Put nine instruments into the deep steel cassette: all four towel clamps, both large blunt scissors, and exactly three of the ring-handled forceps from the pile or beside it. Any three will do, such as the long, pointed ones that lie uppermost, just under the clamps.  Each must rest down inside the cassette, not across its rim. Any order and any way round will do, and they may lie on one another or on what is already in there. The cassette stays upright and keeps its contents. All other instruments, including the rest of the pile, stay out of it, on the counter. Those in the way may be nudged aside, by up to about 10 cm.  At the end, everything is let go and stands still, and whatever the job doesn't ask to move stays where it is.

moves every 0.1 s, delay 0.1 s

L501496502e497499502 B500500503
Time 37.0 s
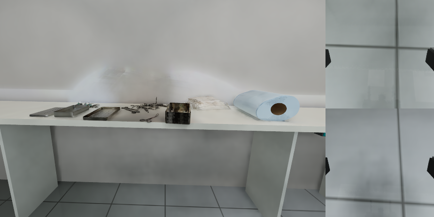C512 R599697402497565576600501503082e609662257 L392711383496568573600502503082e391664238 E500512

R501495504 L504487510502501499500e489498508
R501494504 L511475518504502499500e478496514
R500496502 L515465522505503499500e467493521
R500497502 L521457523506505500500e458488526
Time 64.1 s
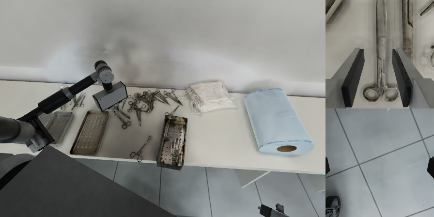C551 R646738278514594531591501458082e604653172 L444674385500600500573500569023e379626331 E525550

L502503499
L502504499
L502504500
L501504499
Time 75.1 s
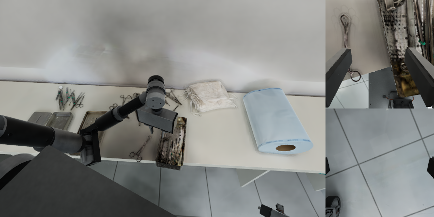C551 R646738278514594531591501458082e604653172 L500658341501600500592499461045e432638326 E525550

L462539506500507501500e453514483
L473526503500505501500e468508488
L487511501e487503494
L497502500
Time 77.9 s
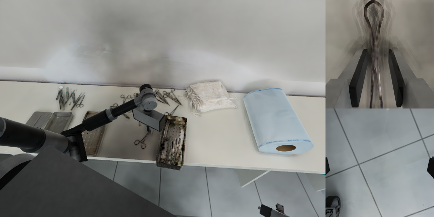C551 R646738278514594531591501458082e604653172 L491681360500600501587500451017e416640326 E525550

L500502500
L500501500500500500488
L500500500500500500488
hold
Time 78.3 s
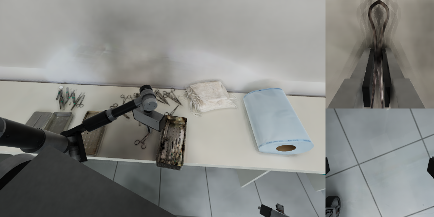C551 R646738278514594531591501458082e604653172 L491683360500600501587500451006e416640325 E525550

hold
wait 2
L500494500500500500506
L500488500
L500473500
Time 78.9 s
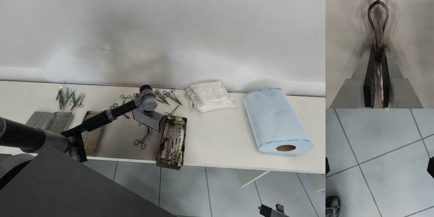C551 R646738278514594531591501458082e604653172 L491682360500600500587501451005e416640326 E525550

L500461500
L502462502e516494508
L502469502e516495506
L502470500
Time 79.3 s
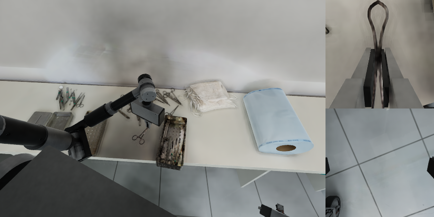C551 R646738278514594531591501458082e604653172 L490668360499600500587501451005e420637329 E525550

L502470501
L502483501
L501495501
hold
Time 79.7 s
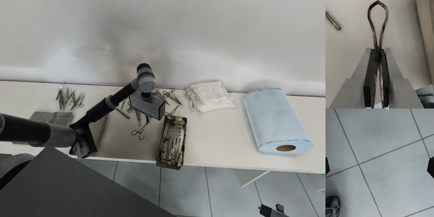C551 R646738278514594531591501458082e604653172 L491659360500600501587501451005e425635331 E525550

hold
L509503495499497500500e509502496
L529509482499489500500e530508483
L550512468499482500500e550512469
L561510457499480500500e560510460
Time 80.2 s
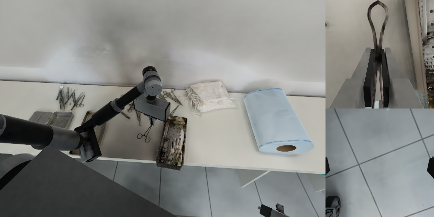C551 R646738278514594531591501458082e604653172 L498661356500600501593501463005e433637327 E525550

L555504459500482500500e554505462
L538500469500488500500e536502473
L516500486500496499500e515500488
L503500497
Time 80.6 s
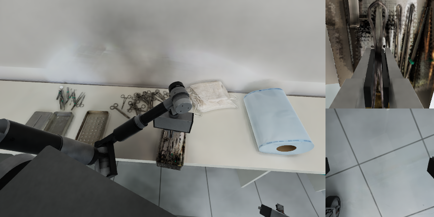C551 R646738278514594531591501458082e604653172 L518663342500600501599500483005e452639315 E525550

hold
hold
hold
L500506500
L500512500
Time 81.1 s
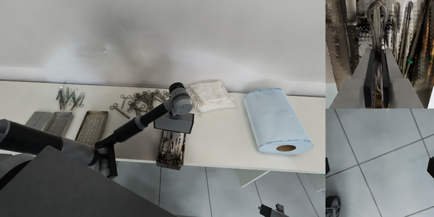C551 R646738278514594531591501458082e604653172 L518663342500600500599500484005e452640314 E525550

L500513500
L500514500e488500508
L499514500e487499511
L498514501
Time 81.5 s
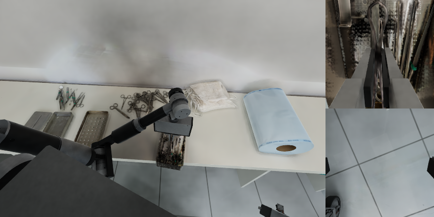C551 R646738278514594531591501458082e604653172 L518669341500600500599500484005e448641314 E525550

L499513500
L499514499
L499514500
L500514500e492499506
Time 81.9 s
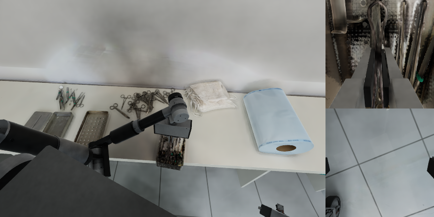C551 R646738278514594531591501458082e604653172 L518674342501600500599499484005e445642315 E525550

L500507500500500501514e494498507
L498502501500500501514
hold
hold
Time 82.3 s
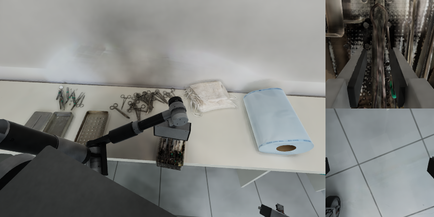C551 R646738278514594531591501458082e604653172 L517678342499600500599501484019e443642316 E525550

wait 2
L500485500
L500471500
L502468501500500499526
L502472500500500499526
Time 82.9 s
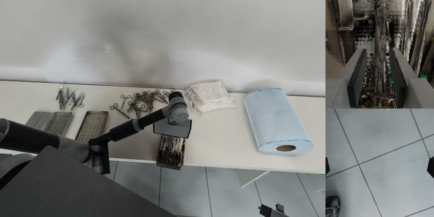C551 R646738278514594531591501458082e604653172 L517671342499600500599501484029e445640318 E525550

L500476505501500500506
L497481511502499500500e499490518
L494482517e494489521
L491482522502500500500
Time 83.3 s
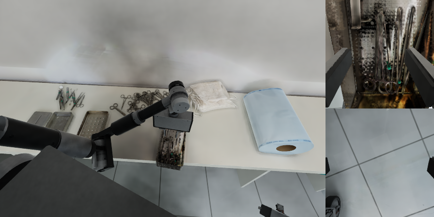C551 R646738278514594531591501458082e604653172 L517661344499600501599501485045e448637322 E525550

L495489513
L499496504
hold
hold
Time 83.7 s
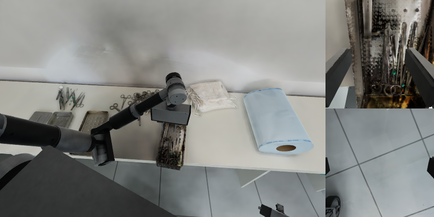C551 R646738278514594531591501458082e604653172 L515658349500600502599501485045e446634327 E525550

L497503514501499500500e495498505
L488509551503498500500e484492518
L473512595505498500500e472483532
L455509625507496500500e464475540
L440500632509494499500e461471540
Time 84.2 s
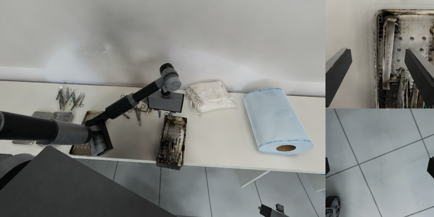C551 R646738278514594531591501458082e604653172 L508662376500600508599501485045e439630335 E525550

L438492613508495499500e465473532
L456492570505497499500e479482519
L480495529503498499500e491493507
L496499505
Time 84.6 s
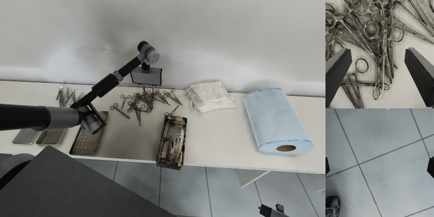C551 R646738278514594531591501458082e604653172 L487660415501599517600501491045e427621346 E525550

hold
hold
hold
L502504497497500501481
L503509493495501501481
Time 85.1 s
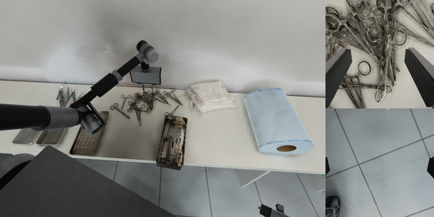C551 R646738278514594531591501458082e604653172 L486660416501599517600501492039e427621346 E525550

L503512492495501500494
L503511492494501500500
L502507495496500501500
L502507495497500501500
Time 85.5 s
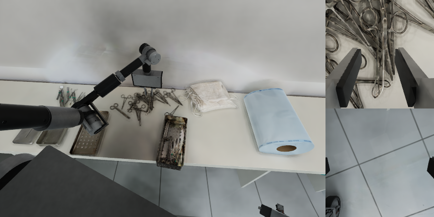C551 R646738278514594531591501458082e604653172 L488665412500600509600501490028e429620346 E525550

L503510493495501500500
L503511492494501500500
L503511492495500501500
L502507495497500500500
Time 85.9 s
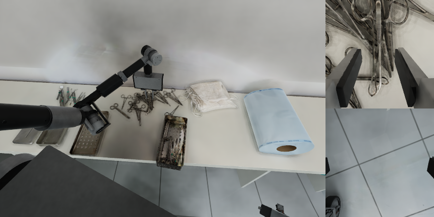C551 R646738278514594531591501458082e604653172 L488669410499600503599501490028e430620346 E525550

L501508499
L500512500
L500514499
L500514499
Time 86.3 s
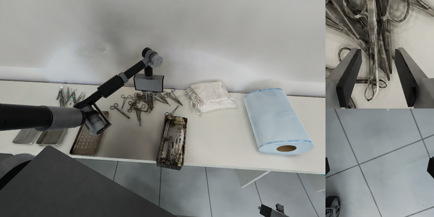C551 R646738278514594531591501458082e604653172 L489673409500600501599500490028e431620346 E525550

L500511500
L500508500
L500504500500500500473
L500501499500500501473
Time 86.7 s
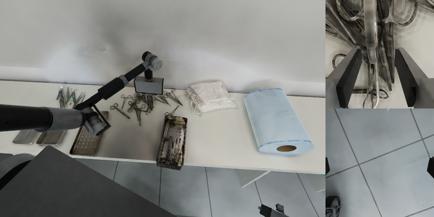C551 R646738278514594531591501458082e604653172 L489677409500600501600500490016e431621345 E525550

hold
hold
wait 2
L500494500
L500488500
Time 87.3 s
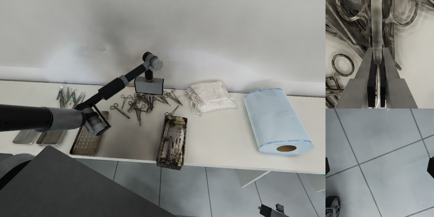C551 R646738278514594531591501458082e604653172 L489677409499600500599501490002e431621345 E525550

L500474500
L500461501
L506465495499500496499
L510473488497500493499
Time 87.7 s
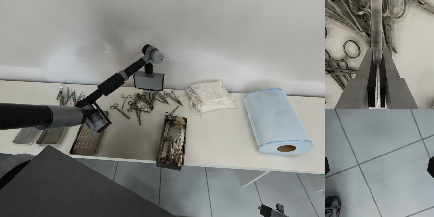C551 R646738278514594531591501458082e604653172 L489666408499600500599501490002e432619347 E525550

L512476482497500493499
L515477478497500493499
L510487486498501496499
L502497498
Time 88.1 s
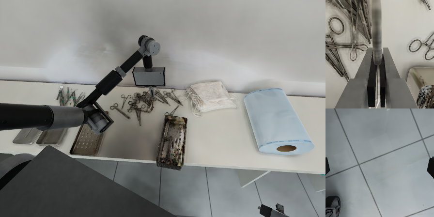C551 R646738278514594531591501458082e604653172 L494656401509599495599490490002e433620346 E525550

L500500500
hold
L512503486499500497499e504508492
L538508453495502489499e514527471
L561508416491503480499e523543447
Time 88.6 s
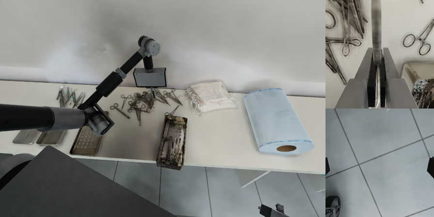C551 R646738278514594531591501458082e604653172 L499656396514599494598485490002e435623342 E525550

L564501400488501475499e526548431
L550493410487499477499e524539432
L528492443491499486499e515522454
L511496477496499494499e506509480
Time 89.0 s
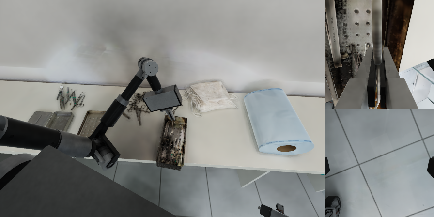C551 R646738278514594531591501458082e604653172 L522655360543588479589454493002e444639319 E525550

L502499495
hold
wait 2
L501506500
L501512500
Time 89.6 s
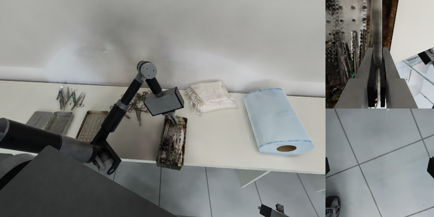C551 R646738278514594531591501458082e604653172 L524655356547585477587451495002e445641315 E525550

L501514499
L501514499e484503504
L502514499e482502506
L500515500
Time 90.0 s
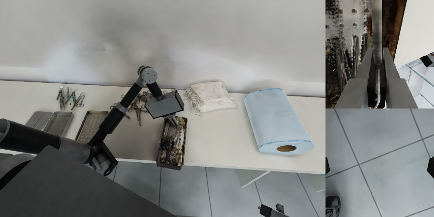C551 R646738278514594531591501458082e604653172 L525660357547585478587451495002e442642314 E525550

L501514500
L501510499
L501510499
L501513499e490501502
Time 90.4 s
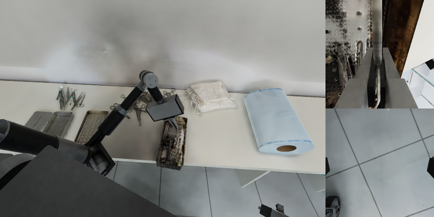C551 R646738278514594531591501458082e604653172 L526666356547585477587451495002e439643314 E525550

L501514499e489501503
L500514500
L501514500
L502514499
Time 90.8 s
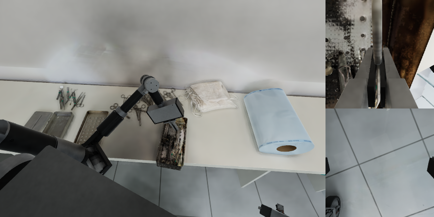C551 R646738278514594531591501458082e604653172 L526671356547585478587451495002e436644314 E525550

L502514499
L501511499
L500504500500500500515
L500500500500500500515e496499503
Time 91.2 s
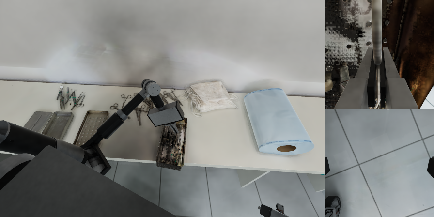C551 R646738278514594531591501458082e604653172 L527676356547585477587451495007e435645313 E525550

L500500500500500500505
hold
hold
hold
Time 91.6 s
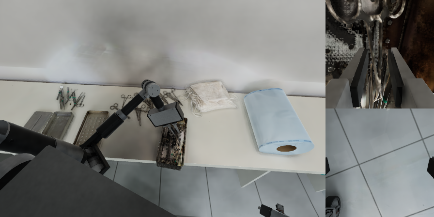C551 R646738278514594531591501458082e604653172 L527677356547586477587451495016e434645313 E525550

L494488503
L487476506
L492469506501500500529
L499469502501500500529
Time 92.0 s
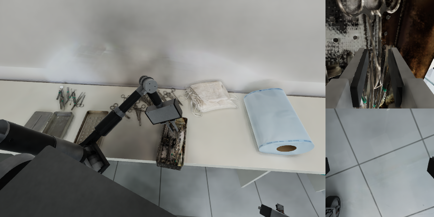C551 R646738278514594531591501458082e604653172 L524671357546586477587452495028e434644315 E525550

L497473505503501502507
L493480510504501504500
L490482515505501505500
L487481518505500505500
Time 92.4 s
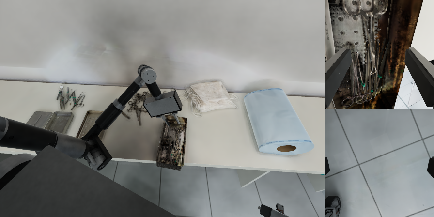C551 R646738278514594531591501458082e604653172 L521660360542588480589455492046e436640320 E525550

L493488511503500502500
L499497503
hold
hold
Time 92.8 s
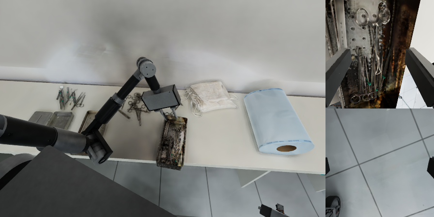C551 R646738278514594531591501458082e604653172 L519656364540590484590458491046e436638325 E525550

L493506511503500503500e496498504
L473521540511500510500e485494514
L449533569519501519500e474489523
L431533583522502524500e468485527
L430522579520503522500e470484524
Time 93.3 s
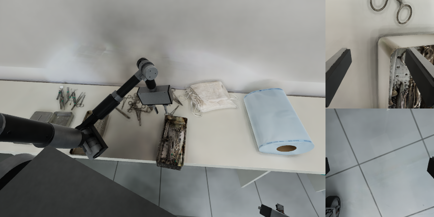C551 R646738278514594531591501458082e604653172 L503666384521598502596479483046e429635330 E525550

L450510552513503516500e479489516
L479503520505501507500e491495507
L496501503
hold
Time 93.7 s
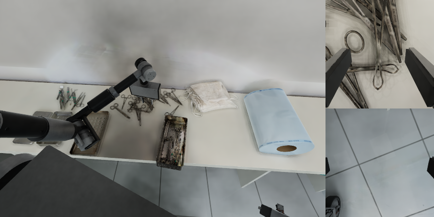C551 R646738278514594531591501458082e604653172 L486671402502599517598501479046e421631337 E525550

hold
hold
L500505498496500501469
L499511496492500502469
L500509497493500501490
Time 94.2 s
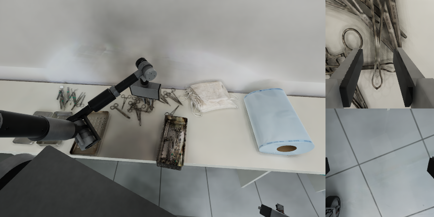C551 R646738278514594531591501458082e604653172 L486673401502599513598501478022e422630337 E525550

L500509497493500501500
L499511496492500502500
L499508497494500501500
L500509499
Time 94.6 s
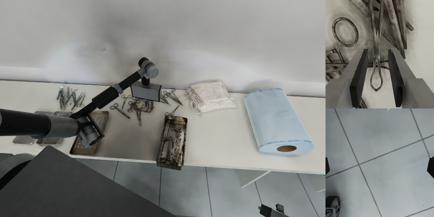C551 R646738278514594531591501458082e604653172 L486677399499600502598501478017e425629339 E525550

L500512500
L500511500
L500508500
L500504500500500501489
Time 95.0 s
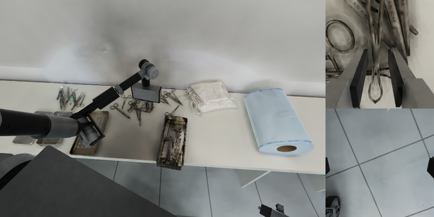C551 R646738278514594531591501458082e604653172 L486681400500600501598500478017e425629339 E525550

L500501499500500500489
hold
hold
hold
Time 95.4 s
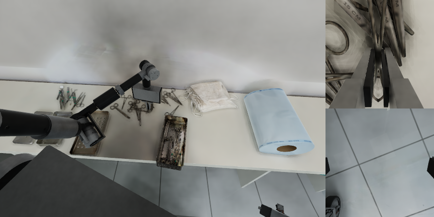C551 R646738278514594531591501458082e604653172 L487681400500600501598500478005e426629338 E525550

hold
L500494500499500500506
L500488500
L500474501
L500461501
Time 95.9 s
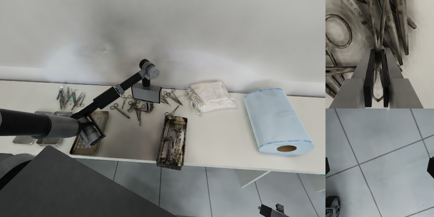C551 R646738278514594531591501458082e604653172 L486678398499600499598501478005e426628339 E525550

L505464496
L509470489
L512472482
L515473478501499500500
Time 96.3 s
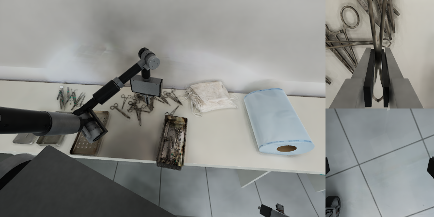C551 R646738278514594531591501458082e604653172 L487664395499600499598501479005e429626341 E525550

L518472473
L519473471
L512485484
L504496496
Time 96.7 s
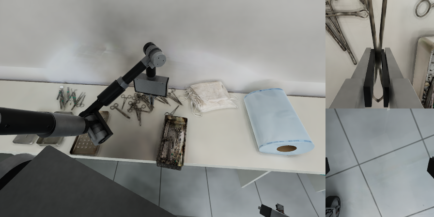C551 R646738278514594531591501458082e604653172 L494654385499600500598501480005e435626340 E525550

hold
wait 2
L509506487500499501500e507505493
L530520454500499502500e522518473
L552530416499500502500e537529450
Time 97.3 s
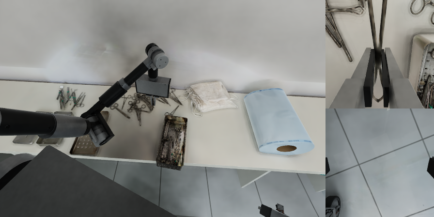C551 R646738278514594531591501458082e604653172 L498655380498600501598502482005e439628336 E525550

L561526396499499500500e543530437
L555514402499498498500e539523438
L535504435499499497500e525512458
L515500472e510505481
